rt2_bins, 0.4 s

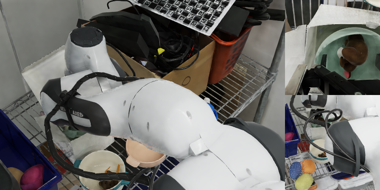R 818 -97 115, 21 4 -98, -19 98 0, 83. Camera 169 237 1030, 49 -43 -76, -66 -76 0

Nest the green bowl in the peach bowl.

0 128 129 160 129 128 128 1
